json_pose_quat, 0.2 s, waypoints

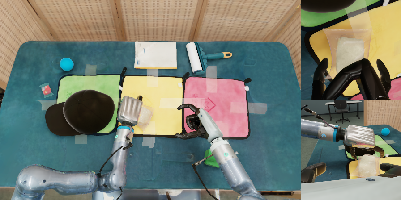R 407 -121 194, 10 97 -22, 99 -11 -5, 87, tips -17 82 130, -25 154 137, -35 86 99, -47 84 79, -64 80 73. L 488 53 74, 16 -19 -97, 92 -33 22, 95, tips 36 76 129, 48 157 129, 46 83 83, 57 81 65, 70 83 52. Camera 219 -32 851, 38 2 -93, 3 -100 -1
{"right": {"position": [0.407, -0.121, 0.194], "rotation": [0.432, -0.592, -0.508, -0.452], "gripper": 0.087, "thumb": [-0.017, 0.082, 0.130], "index": [-0.025, 0.154, 0.137], "middle": [-0.035, 0.086, 0.099], "ring": [-0.047, 0.084, 0.079], "little": [-0.064, 0.080, 0.073]}, "left": {"position": [0.488, 0.053, 0.074], "rotation": [0.127, 0.817, 0.563, 0.012], "gripper": 0.095, "thumb": [0.036, 0.076, 0.129], "index": [0.048, 0.157, 0.129], "middle": [0.046, 0.083, 0.083], "ring": [0.057, 0.081, 0.065], "little": [0.070, 0.083, 0.052]}}

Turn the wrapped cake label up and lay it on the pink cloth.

{"right": {"gripper": 0.095, "thumb": [-0.017, 0.083, 0.130], "index": [-0.025, 0.153, 0.137]}, "left": {"position": [0.486, 0.050, 0.059], "rotation": [0.124, 0.819, 0.560, 0.014]}}
